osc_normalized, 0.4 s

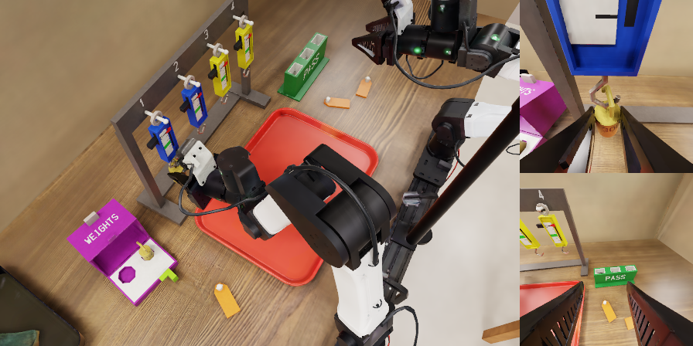R 263 -278 245, 93 -11 -35, -12 -99 1, 57. L 468 149 116, 97 2 -25, 3 -100 3, 32. Camera 110 415 794, 26 -44 -86, -86 -51 0

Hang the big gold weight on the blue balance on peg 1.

[0.000, 0.000, 0.000, 0.000, 0.000, 0.000, -0.23, -0.002, -0.006, -0.083, -0.004, 0.001, -0.003, 0.38]
